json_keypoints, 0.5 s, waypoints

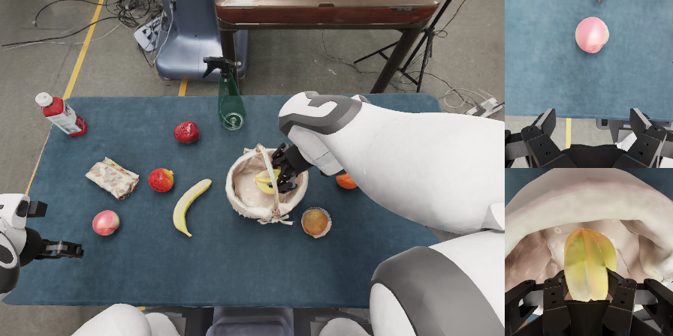R 428 -59 111, -16 59 -79, -99 -10 12, 35. L 198 423 203, -1 0 -100, 6 -100 0, 85. Camera 138 -35 852, 39 4 -92, 2 -100 -3
{"right": {"points": [447.3, -129.2, 206.3, 455.0, -56.0, 107.6, 400.5, -61.8, 114.5]}, "left": {"points": [198.8, 422.9, 322.7, 201.5, 370.2, 202.8, 194.8, 475.0, 202.6]}}

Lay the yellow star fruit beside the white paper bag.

{"right": {"points": [447.7, -194.6, 329.8, 453.6, -111.9, 242.5, 433.7, -114.1, 241.3]}, "left": {"points": [198.8, 422.7, 322.9, 201.5, 370.0, 203.0, 194.7, 474.8, 202.8]}}
